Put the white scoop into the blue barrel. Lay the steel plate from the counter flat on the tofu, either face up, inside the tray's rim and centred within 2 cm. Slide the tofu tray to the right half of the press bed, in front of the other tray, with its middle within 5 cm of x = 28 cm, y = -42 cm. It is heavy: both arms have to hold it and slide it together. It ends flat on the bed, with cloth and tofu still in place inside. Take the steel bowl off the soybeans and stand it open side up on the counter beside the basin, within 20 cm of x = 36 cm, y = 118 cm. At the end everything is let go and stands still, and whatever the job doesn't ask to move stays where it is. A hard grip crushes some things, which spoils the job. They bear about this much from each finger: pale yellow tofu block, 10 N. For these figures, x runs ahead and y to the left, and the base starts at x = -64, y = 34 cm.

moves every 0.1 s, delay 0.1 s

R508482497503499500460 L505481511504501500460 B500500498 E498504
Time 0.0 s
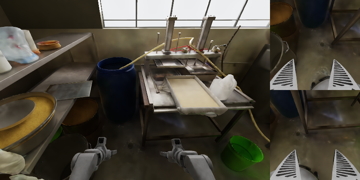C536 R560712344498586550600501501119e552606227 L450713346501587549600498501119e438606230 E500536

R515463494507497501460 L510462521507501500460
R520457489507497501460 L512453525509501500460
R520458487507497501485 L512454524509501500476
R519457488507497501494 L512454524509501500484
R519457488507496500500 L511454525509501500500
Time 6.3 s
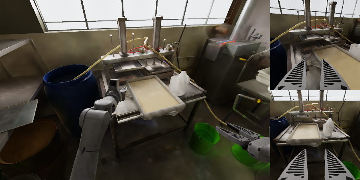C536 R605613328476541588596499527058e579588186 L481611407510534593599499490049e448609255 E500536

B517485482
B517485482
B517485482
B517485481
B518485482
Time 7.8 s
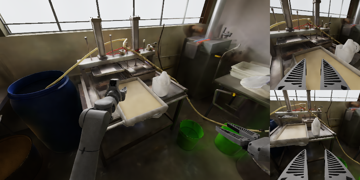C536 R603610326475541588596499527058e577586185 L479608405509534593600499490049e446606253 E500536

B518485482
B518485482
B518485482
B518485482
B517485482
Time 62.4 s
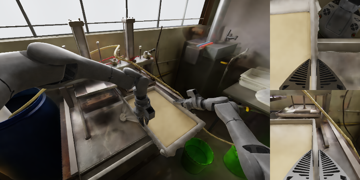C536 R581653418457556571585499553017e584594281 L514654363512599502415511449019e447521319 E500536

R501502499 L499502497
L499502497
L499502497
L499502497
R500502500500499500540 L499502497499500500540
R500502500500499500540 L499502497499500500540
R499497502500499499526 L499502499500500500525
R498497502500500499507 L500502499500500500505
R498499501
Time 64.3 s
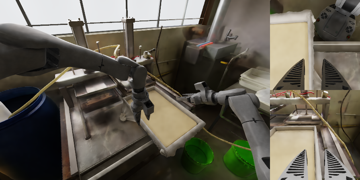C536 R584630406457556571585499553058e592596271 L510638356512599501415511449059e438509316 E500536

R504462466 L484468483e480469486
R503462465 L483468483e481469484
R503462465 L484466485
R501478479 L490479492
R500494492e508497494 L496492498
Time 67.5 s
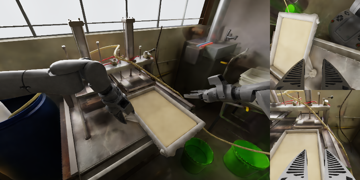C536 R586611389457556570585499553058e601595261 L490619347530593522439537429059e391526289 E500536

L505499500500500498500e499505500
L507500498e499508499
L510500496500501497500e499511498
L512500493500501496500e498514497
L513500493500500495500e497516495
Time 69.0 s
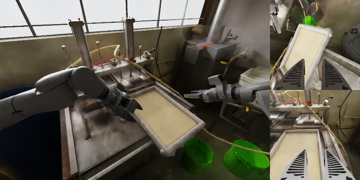C536 R586611389457556570585499553058e601595261 L503611345552580529459553426059e387550276 E500536

L488504493498493495500e494521469
L483506492498492495500e494519467
L478506493498491496500e494516464
L474510491498491498500e494513463
L469510492498490499500e495510461
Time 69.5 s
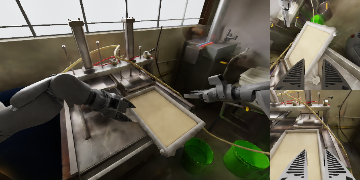C536 R586611389457556570585499553058e601595261 L494609345554575538476557421059e384558259 E500536

L465511489497490500500e495506459
L462512488497490501500e495501459
L459512487498490502500e495497458
L457512485498490503500e496493458
L456513483497490504500e496489460
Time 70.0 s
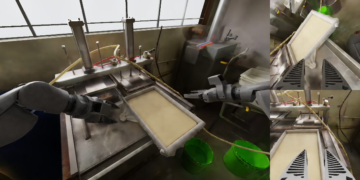C536 R586611389457556570585499553058e601595261 L473610343545576548490557418059e382558239 E500536

L455512482497491506500e497485463
L454510482498491507500e498481465
L455508480497492507500e498478466
L456507479497493508500e499476469
L459506478497494509500e500474473
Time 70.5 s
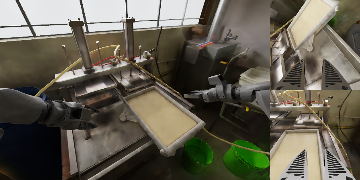C536 R586611389457556570585499553058e601595261 L449610336527580553498556417059e381549221 E500536

L461505478497495509500e500473476
L464503480497496509500e501472479
L467501481497496509500e501472483
L470499482497497509500e501472486
L473498483497498509500e502473488
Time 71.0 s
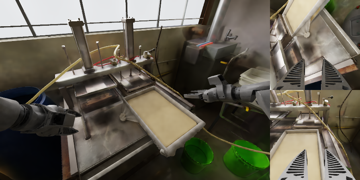C536 R586611389457556570585499553058e601595261 L430608328509584553497554416059e381536211 E500536

L476498485497499508500e502474490
L480498487498499507500e502477492
L484499488498500507500e502479494
L486497491498500506500e502481496
L488497493498500505500e502484498
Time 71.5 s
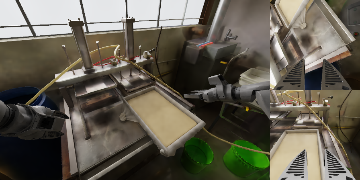C536 R586611389457556570585499553058e601595261 L418605323497586551491551414059e382524206 E500536

L492499493499500504500e502488498
L495500495499501503500e501491499
L497499498e501495500
Le500498501
hold
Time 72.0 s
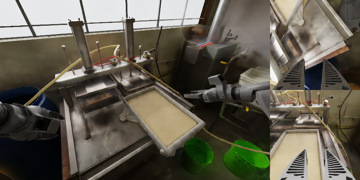C536 R586611389457556570585499553058e601595261 L415604321493586550489549414059e382519205 E500536

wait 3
B498504505
B496507511
B495511516
B493514518
B493515519
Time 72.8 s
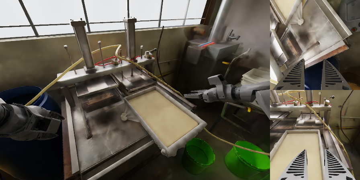C536 R585611389457556570585499553058e600595262 L414604320492586550489549414059e382519205 E500536

B492516520
B492516520
B492516520
B492517520
B492517520
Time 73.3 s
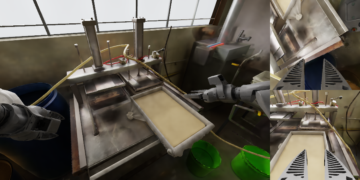C536 R584612389457556570585499553058e599597261 L413605321493586550488549414059e381520206 E500536

B492517520
B492516520
B492516520
B492516520
B491516520
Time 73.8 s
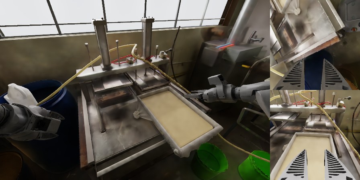C536 R582612388457556571585499552058e596597260 L411605321493586550488549414059e378521205 E500536

B491516520
B491516520
B490516520
B490516520
B490516520
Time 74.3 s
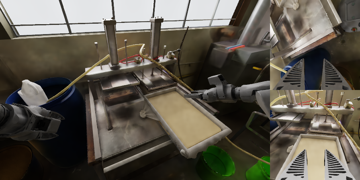C536 R584611388457556570585499553058e599595261 L413604321493586550488549414059e380519205 E500536

B490516520
B490516520
B491516520
B491516520
B491516520
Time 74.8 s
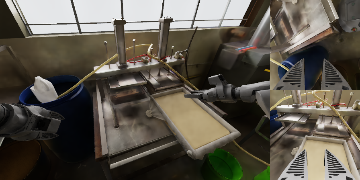C536 R588613393457556570585499553058e604598266 L418606325492586550489549414059e386522209 E500536

B490516520
B490516520
B490516520
B490516520
B490516520
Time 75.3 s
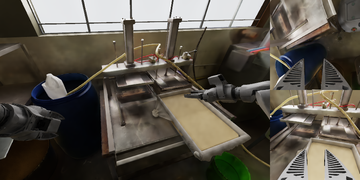C535 R586608391457556571585499552058e600593264 L415601325493586550488549414059e382517209 E500536

B491516520
B491516520
B491516520
B491516520
B490516519
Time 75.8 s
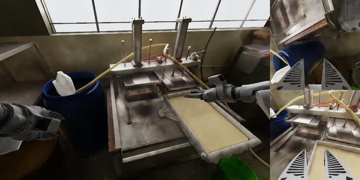C536 R587612390457556570585499553058e603597263 L417605322493586550489549414059e384520206 E500536

B490516520
B490516520
B490516520
B491516520
B491517520
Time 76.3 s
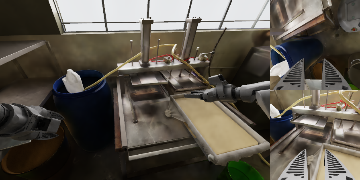C536 R585613389458556571586499552058e598597261 L413606323493586550487549414059e379521208 E500536

B491517520
B491517520
B490516520
B490516520
B490516520
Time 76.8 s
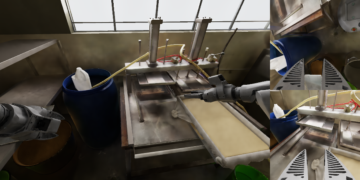C536 R585611392456556570584499554058e602595265 L415604322492586550490549414059e384519205 E500536

B491516520
B491517520
B491517520
B491517520
B491517520
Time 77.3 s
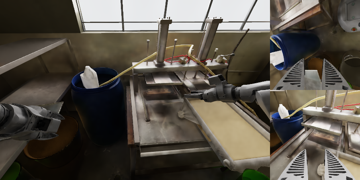C535 R584610390457556570585499553058e600594262 L414602322493586550488549414059e381518206 E500536

B491516520
B491516520
B491516520
B491516519
B491517520
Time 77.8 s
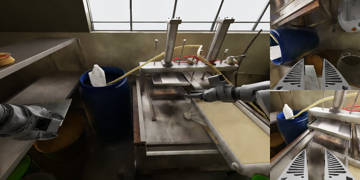C536 R581608391457556570585499553058e596593263 L410601322493586550489549414059e378517207 E500536

B491517520
B491517520
B491517520
B491517520
B491517520
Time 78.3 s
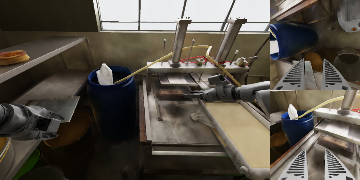C536 R586611390457556571585499553058e600596262 L415604322493586550488549414059e382520207 E500536

B491517520
B491517520
B491516520
B497516518
B503515517
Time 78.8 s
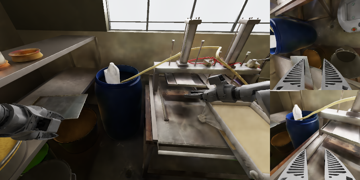C537 R583613392457556571585499553058e598597264 L412606324493586550488549414059e379521209 E500536

B508514516
B512514515
B516514515
B518514514
B519513514
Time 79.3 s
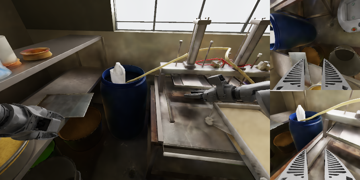C536 R583612389457556570585499553058e599596262 L413605320492586550489549414059e381520205 E500536

B519513515
B519513515
B519513515
B519513514
B519513514
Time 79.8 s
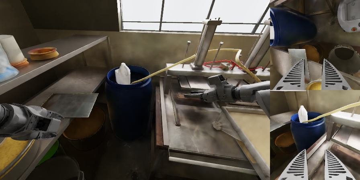C537 R587613390457556571585499553058e602598262 L416606323493586550488549414059e383521207 E500536

B519513515
B519513515
B519513515
B519513514
B519513514
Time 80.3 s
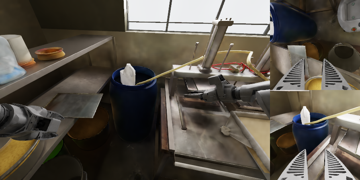C536 R585615390458556571585499552058e599599262 L414608324493586550487549414059e380523209 E500536

B519513514
B519513515
B519513515
B519513515
B519513515
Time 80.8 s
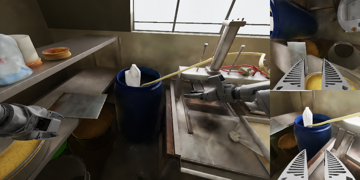C536 R581613385457556571585499552058e595597257 L410606318493586550488549414059e377521202 E500536

B519513515
B519513514
B520513514
B520513514
B520513515
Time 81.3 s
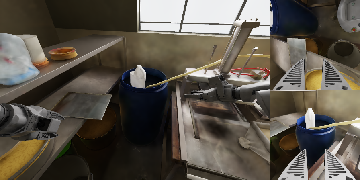C536 R588607390456556570585499553058e604592263 L417600321492586550489549414059e386516205 E500536

B519513515
B519513515
B519513515
B519513514
B519513514
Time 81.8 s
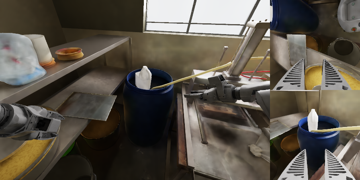C536 R585611392457556570585499553058e599596265 L414604325493586550488549414059e381520209 E500536

B519513514
B519513515
B520512515
B520512515
B520512515
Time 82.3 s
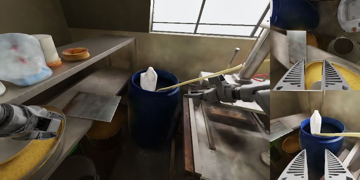C536 R585610390457556570585499553058e600594262 L414603322493586550488549414059e381518207 E500536

B520513514
B519513514
B519513514
B519513515
B519512515
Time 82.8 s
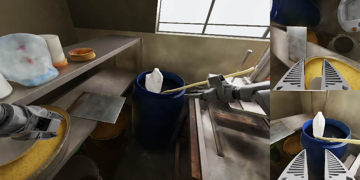C536 R582607392457556570585499553058e598592264 L412600323492586550489549414059e380516208 E500536

B519512515
B519512515
B520512514
B520513514
B516510510
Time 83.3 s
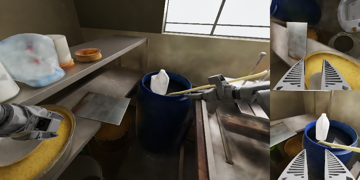C536 R582611391457556571585499553058e597596263 L411604324493586550488549414059e379519208 E500536

B511507506
B507504503
B505502502
hold
hold
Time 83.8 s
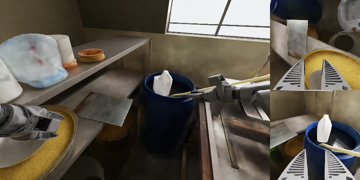C536 R587610390457556571585499553058e602595263 L416603323493586550488549414059e383518207 E500536

hold
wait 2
R497503501500500502500e498501500
R490510504499500506500e494504500
R480522507498502511500e487508500
R468532509497503515500e479511500
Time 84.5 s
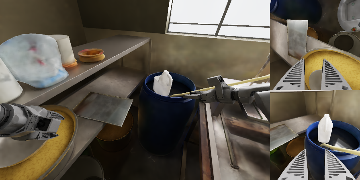C536 R585613391454555570585505552058e600596263 L416603323493586550488549414059e383518207 E500536

R457540509495504520500e473514500
R447546509493505524500e468514500
R439550509491507526500e464514500
R432551507488509528500e460513499
R426552503486510529500e457511499
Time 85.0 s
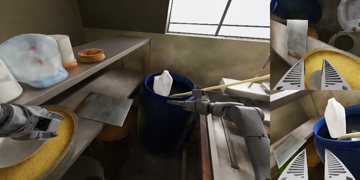C536 R560633396442543570581543540058e586602262 L416603323493586550488549414059e383518207 E500536

R421551499484510529500e455509498
R416550494482509528500e455506498
R415547488480509526500e456503498
R416541484479508524500e458501498
R419536480480506521500e462499498
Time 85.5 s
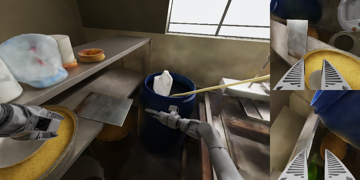C536 R521656393435535568553584507058e565605261 L416603323493586550488549414059e383518207 E500536

R427530478481504518500e468497498
R438522479484503514500e473497499
R452515483488502510500e479497499
R470508489493501506500e488498499
R487504495497500503500e495499500
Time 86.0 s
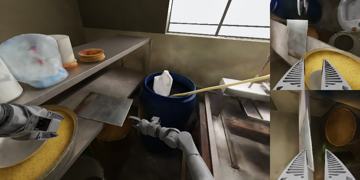C536 R492667384430536562530593480058e551604260 L416603323493586550488549414059e383518207 E500536

R497502499
hold
R500499502
R500499502
R500499502
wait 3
R496500504499501499508
R491501508499501499508
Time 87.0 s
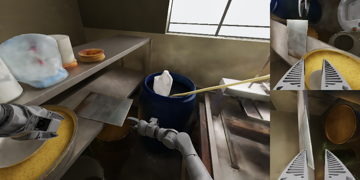C536 R489668383430536561529593478060e550604261 L416603323493586550488549414059e383518207 E500536

R489500512500501500505
R488500511
R487499511
R487499511
R487499511
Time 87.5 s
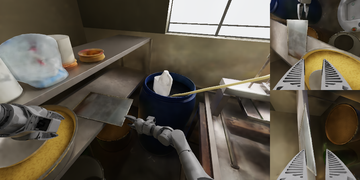C536 R485669388430536562528593477065e547602265 L416603323493586550488549414059e383518207 E500536

R490498508
R490498508
R489499509e501498507
R487499510e501497509
R493502512
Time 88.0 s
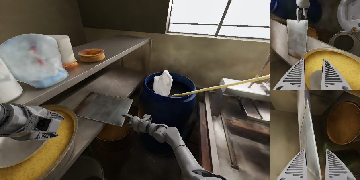C536 R479668392430536562528593477065e546600269 L416603323493586550488549414059e383518207 E500536

R490500512
R488498512
R487498511
R491499508
R495499504501500499460
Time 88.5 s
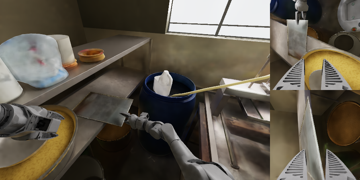C536 R474669397430536562528593477065e545597275 L416603323493586550488549414059e383518207 E500536

R498499501500500499460
R498499500500500500460
R498499500500500501475
R499501499500500500476
R500501499500500499476
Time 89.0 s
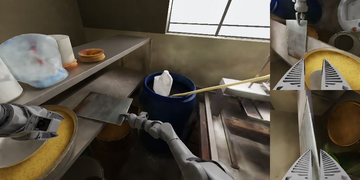C536 R473668398430536562528593478025e544596276 L416603323493586550488549414059e383518207 E500536

hold
R501488498502500503490
R502473497504500505490
R504464496505500507478
R506466496505500506482e510511482
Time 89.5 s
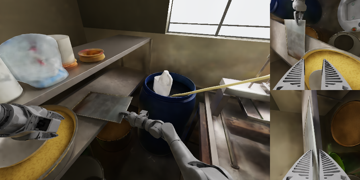C536 R473660398429530564524595482018e545598273 L416603323493586550488549414059e383518207 E500536

R506467496505500506485e511510484
R507468496506500505488
R506465496506500506491
R504461495506500507493
R506452496506500508494
